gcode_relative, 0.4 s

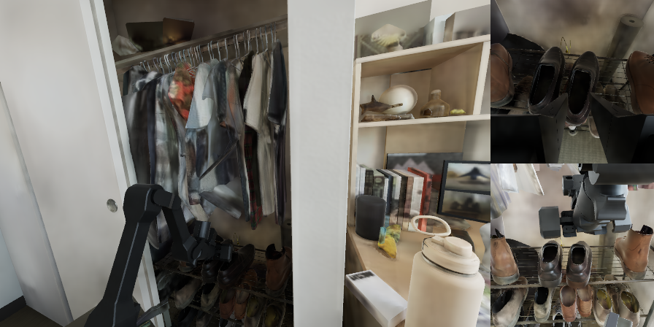R 424 148 -37, 75 28 -59, 37 -93 3, 25. Camera -18 -379 467, 78 60 -18, 59 -80 -7

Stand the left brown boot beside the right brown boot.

G91 G1 X-25.5 Y108.6 Z-9.8 A-2.4 B-2.2 C17.5 S26.3
